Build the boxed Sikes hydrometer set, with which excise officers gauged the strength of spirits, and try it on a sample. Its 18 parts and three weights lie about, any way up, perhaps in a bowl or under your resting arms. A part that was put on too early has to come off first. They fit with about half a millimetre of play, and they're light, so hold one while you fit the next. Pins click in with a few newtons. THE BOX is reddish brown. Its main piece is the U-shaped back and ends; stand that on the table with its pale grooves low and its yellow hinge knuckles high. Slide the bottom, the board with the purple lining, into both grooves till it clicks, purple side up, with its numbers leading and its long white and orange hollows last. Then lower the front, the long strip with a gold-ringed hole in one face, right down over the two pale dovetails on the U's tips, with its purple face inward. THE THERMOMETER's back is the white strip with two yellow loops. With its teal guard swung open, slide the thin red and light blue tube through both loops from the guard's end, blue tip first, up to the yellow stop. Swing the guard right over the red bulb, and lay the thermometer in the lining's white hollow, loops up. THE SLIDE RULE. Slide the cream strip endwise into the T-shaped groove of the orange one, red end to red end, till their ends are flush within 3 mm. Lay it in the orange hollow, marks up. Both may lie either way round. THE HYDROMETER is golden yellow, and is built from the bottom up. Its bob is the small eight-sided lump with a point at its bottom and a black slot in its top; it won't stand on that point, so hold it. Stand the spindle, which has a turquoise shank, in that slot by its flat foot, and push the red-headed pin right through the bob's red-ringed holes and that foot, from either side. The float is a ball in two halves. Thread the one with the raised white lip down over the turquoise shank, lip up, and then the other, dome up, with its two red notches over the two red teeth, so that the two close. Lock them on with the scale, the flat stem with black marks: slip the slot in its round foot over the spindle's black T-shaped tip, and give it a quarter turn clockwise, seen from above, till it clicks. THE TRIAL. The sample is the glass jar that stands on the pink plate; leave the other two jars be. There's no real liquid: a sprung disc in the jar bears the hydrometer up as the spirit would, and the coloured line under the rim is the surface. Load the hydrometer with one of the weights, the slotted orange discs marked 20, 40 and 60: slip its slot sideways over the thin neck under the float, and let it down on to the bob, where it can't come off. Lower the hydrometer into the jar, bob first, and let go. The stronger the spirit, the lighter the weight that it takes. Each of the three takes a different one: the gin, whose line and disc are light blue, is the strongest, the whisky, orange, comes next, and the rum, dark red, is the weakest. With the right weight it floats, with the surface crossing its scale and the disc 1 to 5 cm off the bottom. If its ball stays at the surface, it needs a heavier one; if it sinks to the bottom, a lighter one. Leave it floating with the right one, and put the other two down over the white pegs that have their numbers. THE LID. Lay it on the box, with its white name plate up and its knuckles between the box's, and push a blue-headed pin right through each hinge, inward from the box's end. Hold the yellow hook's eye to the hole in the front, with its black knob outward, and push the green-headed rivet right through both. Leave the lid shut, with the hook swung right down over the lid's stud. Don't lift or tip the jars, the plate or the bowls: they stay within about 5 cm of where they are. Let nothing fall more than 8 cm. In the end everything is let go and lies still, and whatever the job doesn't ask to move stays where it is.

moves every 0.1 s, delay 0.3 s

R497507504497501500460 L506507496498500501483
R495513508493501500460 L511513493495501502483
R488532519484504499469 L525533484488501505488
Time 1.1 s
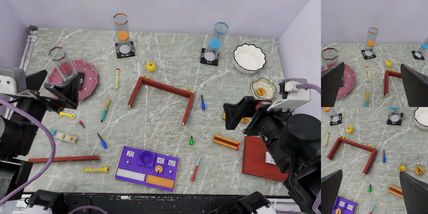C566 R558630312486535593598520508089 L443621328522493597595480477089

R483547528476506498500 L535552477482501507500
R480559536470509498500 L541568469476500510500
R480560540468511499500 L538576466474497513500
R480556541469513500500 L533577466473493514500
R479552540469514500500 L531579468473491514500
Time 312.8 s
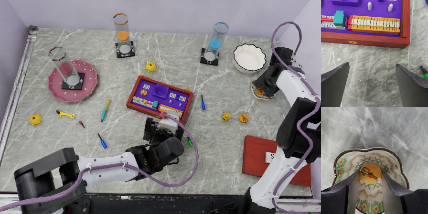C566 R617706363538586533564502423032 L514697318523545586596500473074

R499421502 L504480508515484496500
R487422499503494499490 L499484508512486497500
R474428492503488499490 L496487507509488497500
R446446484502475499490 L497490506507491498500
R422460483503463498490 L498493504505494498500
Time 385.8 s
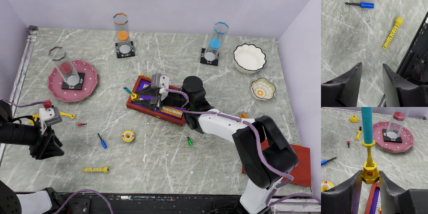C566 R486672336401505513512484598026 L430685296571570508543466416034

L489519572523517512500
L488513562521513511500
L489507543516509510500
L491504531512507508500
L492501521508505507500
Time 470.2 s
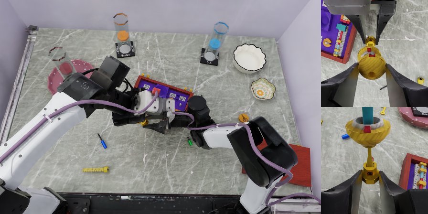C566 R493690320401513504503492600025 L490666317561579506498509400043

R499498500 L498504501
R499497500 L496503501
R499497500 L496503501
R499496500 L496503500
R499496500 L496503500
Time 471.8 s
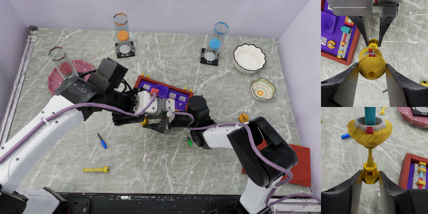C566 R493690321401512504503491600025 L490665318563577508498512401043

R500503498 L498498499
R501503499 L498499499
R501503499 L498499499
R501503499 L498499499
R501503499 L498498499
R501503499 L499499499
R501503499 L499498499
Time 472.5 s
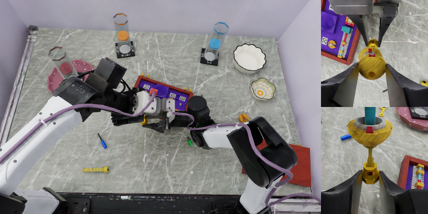C566 R493689321401512504503490599025 L490664318564576509499512401043

R501503499 L499498499
R501503499
R501502499
R501502499
R501503500
R501502500 L500498501
R501502500 L501498501
R501502500 L501498501
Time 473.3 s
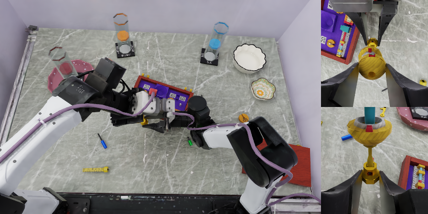C566 R493689320401512504502490599025 L489665317563577508499511401043

R501502500 L501498502
R501502500 L501498502
R501502501 L501498502
L501498502
L501498502
L501498502
L501498501
L501498501
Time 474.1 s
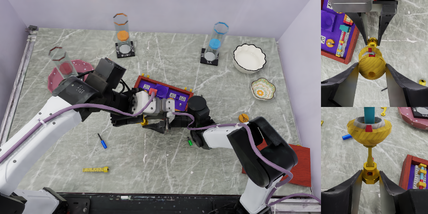C566 R493690320401512503502491600025 L489665317563577508499511401043

L501498501
L501498501
L501498502
L501498501
L501498501
L501498501
L500498503
L499498505
L499498505
L500499505
L500500503
L501501502
L501501502
L501501502
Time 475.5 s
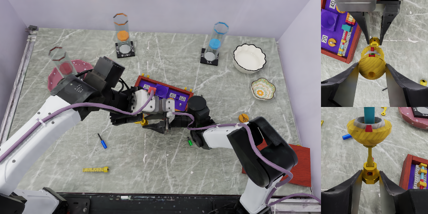C566 R493690320401512503502492600025 L489664318564577509500512401043

L501501502
L501502501
L500503501
L500504500
L500503500
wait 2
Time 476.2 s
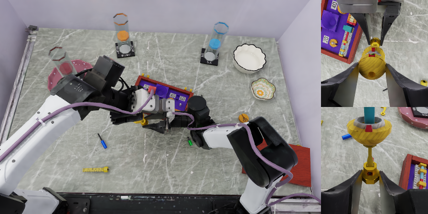C566 R493690320401512504503492600025 L489664319564576509500512401043

hold
L499502500500499501490
L499504500
L499504500
L499504500
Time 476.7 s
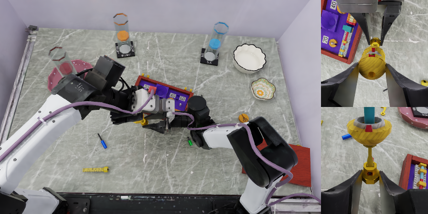C566 R493690320401512504503492600025 L489664319564576509499512401043

L499504500
L499504500
L499504499
L498504499
L498505499
L498504498
L499502499
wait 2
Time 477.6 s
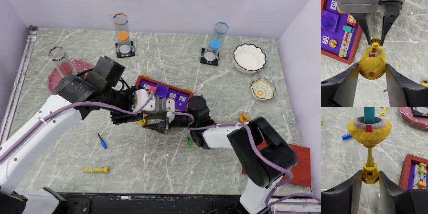C566 R493690320401512504503492600025 L489665319564577509500512401043

hold
hold
L500501500499500500490
L501502500
L503504499498501501490
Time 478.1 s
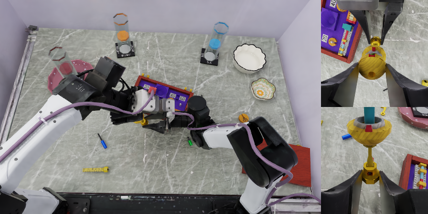C566 R493690320401512504503492600025 L489665319563577509500512401043

L504505498
L504505499
L503503499
L503502499
L503501499
L503501499
L503501499
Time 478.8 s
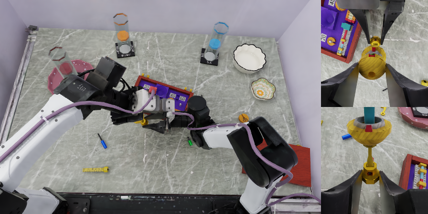C566 R493690320401512504503492600025 L489666319562578509501511401043

L503501499
L502500499
hold
L500498500
L500498500
L500498500
L500498500
L500498500
L500498500
L500498500
L500498500
L500498500
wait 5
L499501501
L499503502
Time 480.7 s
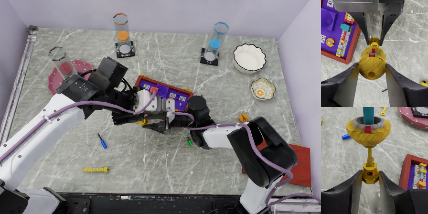C566 R493690320401512504503492600025 L489667319562578508500510400042

L501505501499501500490
L502507500
L503509500
L503510500498501501490
L504512499
L504513499498502501490
L503511500
L502509500
L502508500
L502508500
L502508500
L502508500
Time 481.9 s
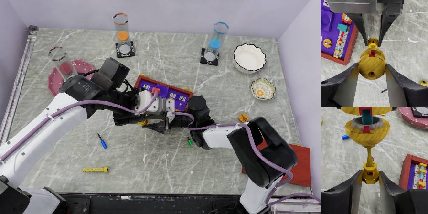C566 R493690320401512504503492600025 L490668319561579506499508400043

L502507500
L501506499
L501505499
L500502499
hold
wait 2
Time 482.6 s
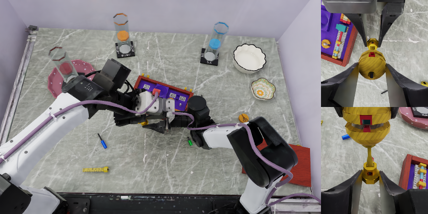C566 R493690320401512504503491600025 L490670319561579506499508400043

L500502500499500500490
L500504501
L501505501498500500490
L503507500497500501490
L502505500
L502502499
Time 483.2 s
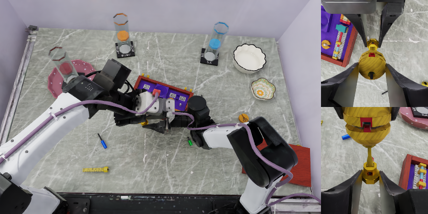C566 R493690320401512504503491600025 L490671319561579505498508400042

hold
hold
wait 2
L501501499499500500520
L501501499499500500520
L501500499499500500518
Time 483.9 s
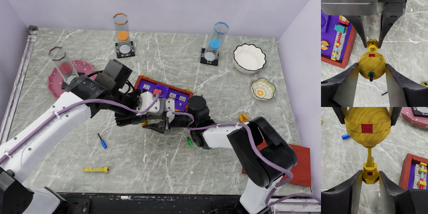C566 R493690320401513504503492600025 L491672319561579504498507400042

L499497500
R500502499 L498495501
R500502499 L498495501
R500502499 L498495501
L498495501
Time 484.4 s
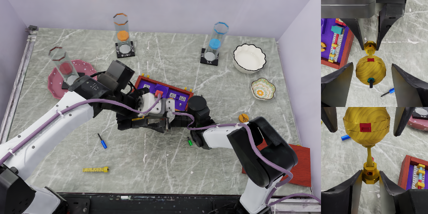C566 R493689320401512504503491600025 L491673318560580502497505400061

L498495501
L495488501
L492480501
L483475494501499498500
L472474487501499497500
L458496470500499496500
L450520456499500494500
L445545445496501494500
L448551448497502492500
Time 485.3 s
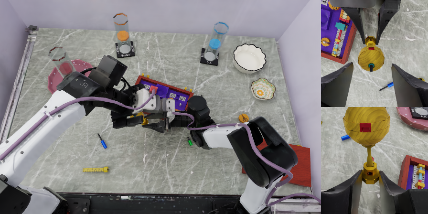C566 R493689320401512504503491600025 L486664317563577506500507400061

L453548455500502490476
L455546456502503489476
L458543457503504489482
L461541455502506490500
L471534460500507491500
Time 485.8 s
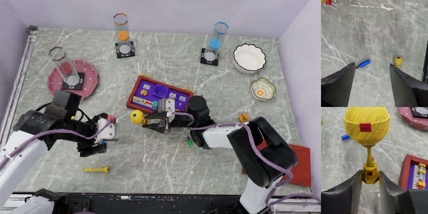C566 R493690320401512504503491600025 L461681297569573505507500400039

L481527463499509492500
L493517471499509494500
L498512476499508494500
L503508481498507495500
L504506484497505496500
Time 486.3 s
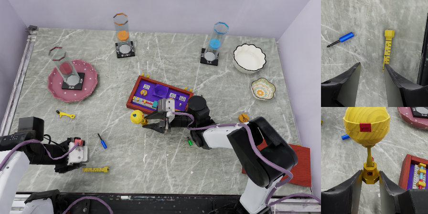C566 R493690320401512504503491600025 L446693288573567508508504400038

L506505485495504496500
L506505485494502496500
L506505485494501496500
L506505486493501496500
L505504488494500497500
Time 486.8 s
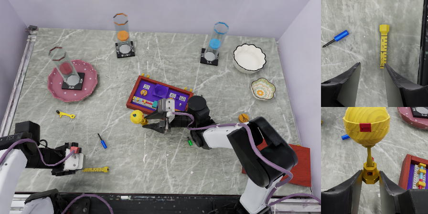C566 R493690320401512504503491600025 L446693287574567507502507400038

L503502492496500498500
L501501496
hold
hold
hold
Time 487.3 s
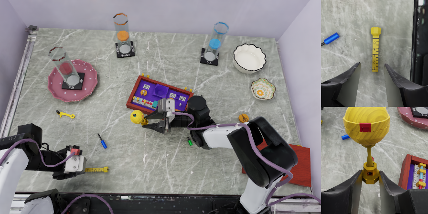C566 R493690320401512504503491600025 L447695283576565502501501400038

hold
L502507500500500500494
L503513499499501500494
L504520499499501500495
L503521503
L503517506
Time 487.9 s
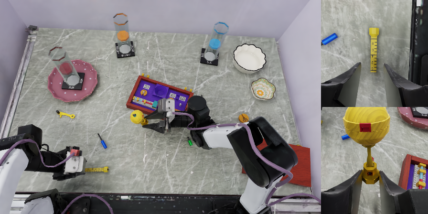C566 R493690320401512504503491600025 L447696282577564501502500400033

L502514508
L502512509503500501500
L502512508
L502512507
L502511508
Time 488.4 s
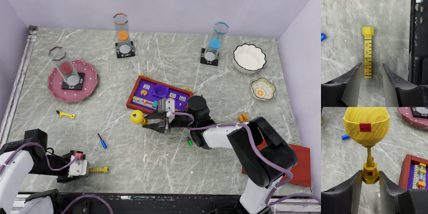C566 R493690320401512504503491600025 L448702281577564500501499400032

L502510508
L502509508
L502508507
L501505507
L501503506
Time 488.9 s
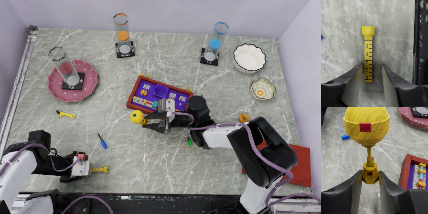C566 R493690320401512504503491600025 L449706281577564500500499400032

L501502506
L501501505
L501501505
L501501504
L500501503
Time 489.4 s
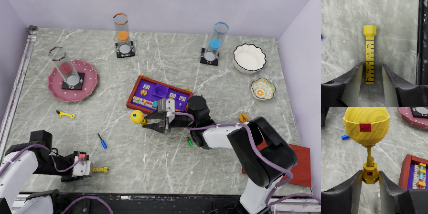C566 R493690320401512504503491600025 L449707282577564501501500400032

L500500502
hold
hold
hold
L499500500501501501468
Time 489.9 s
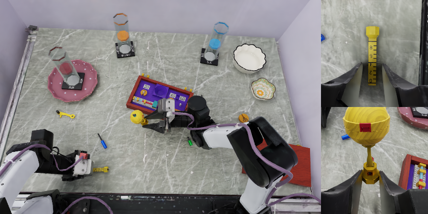C566 R493690320401512504503491600025 L450707283577564501501500400032

L499500500500501501468
L499500500500501501478
L500501500500500501489
L499500500501500501489
L499500500500500501489
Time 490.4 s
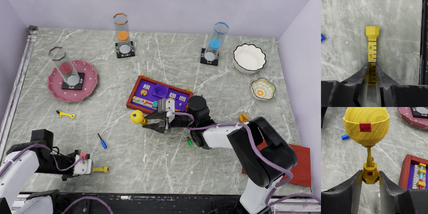C566 R493690320401512504503491600025 L450707283577564501501500400011

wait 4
R496500500504501499490 L499492499
R491500499508501498490 L498483499
R480500499519504497490 L499465499496498500490
R470500500528506495490 L500448500494497499490
R465499502534508494490 L503445501479489496490
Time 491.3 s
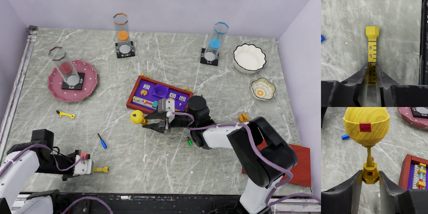C566 R493690320401513504503490599025 L450706282577564501501500400011

R466498507537510494490 L506450499465482493490
R475497513532511495490 L508459498451474490490
R484498516526511496490 L510464499444470487490
R491498517519509497490 L511463502443467486490
R494496515515508499490 L512461505444465486490
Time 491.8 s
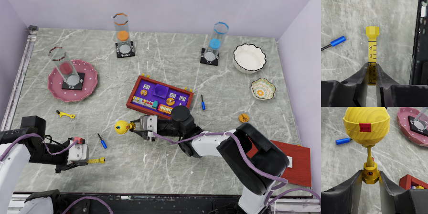C566 R479691317402517511503458591025 L449690287577564499513482402011

R495493511511505500490 L512458508444464486490
R497493507508504501490 L512458510444463486490
R497492506506502502490 L511457511443463486490
R498492505505502502490 L511457512443464486490
R497492504504502502490 L511456514443464486490
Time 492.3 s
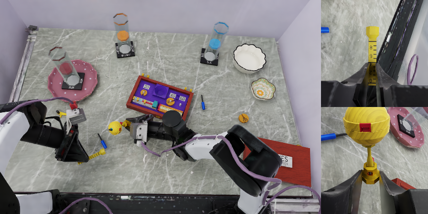C566 R477693320404520520506446584025 L452681289584553490539426445011

R497491504504502502490 L510456516443464486490
R497491503504501502490 L509456518442463486490
R498492502503500502490 L508456519442463486490
R499494502 L507459520445465486490
R500496501 L507461519449466487490
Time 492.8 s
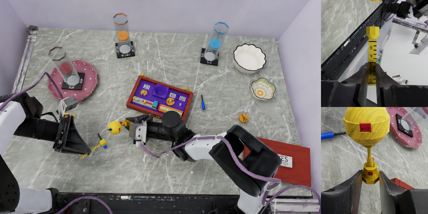C566 R477692320404519521507444582026 L455670292591541496541411519011

R500497501 L509473518461473489490
L510487519471480490490
L508497518482487492490
L507502517490492494490
L505500512496495495490
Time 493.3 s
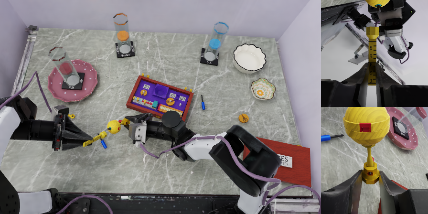C566 R477691321404518521507442581025 L458660298593536508518436574012

L503498508499496496490
L501496505501497496490
L501495503501498496490
L501494502502499496490
L501494502502499496490
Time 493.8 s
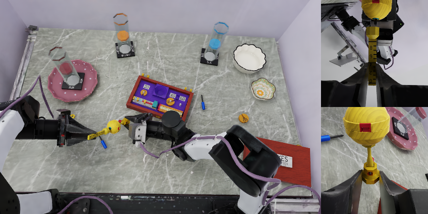C566 R477691321404518521507442581025 L459662301593535510513443581012

L501495501502499496490
L501496501501499497490
L501498500
hold
hold
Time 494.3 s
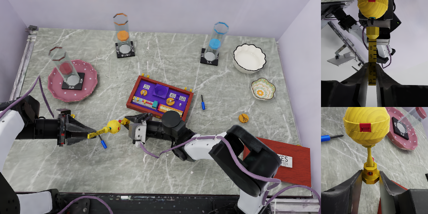C566 R477691321404518521508442581026 L460661302594532511510442581012

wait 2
L500501500
L501502500499501501490
L501503500498501500490
L501504500
L500504500
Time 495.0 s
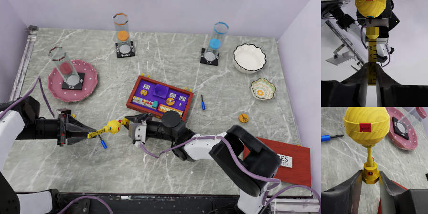C566 R477691321404518521507442581026 L460661302594531512509442581012

L500504500
L500504500
L500504500
L500503501
L500503501
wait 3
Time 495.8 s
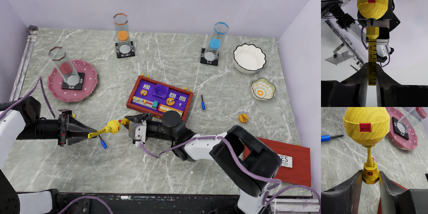C566 R477691321404518521507442581026 L460662302594531511509443582012

hold
L501500500
hold
hold
hold
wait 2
